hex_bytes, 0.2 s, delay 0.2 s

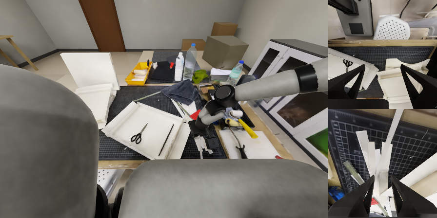R 168 465 268, 0 100 0, -98 0 -20, 40. L -347 333 160, 0 100 1, -100 0 -1, 89. Base. Camera 488, 0 71 70, 100 0 0

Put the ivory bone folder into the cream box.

7FE81680F8008008008F6800800800800800800026800800800
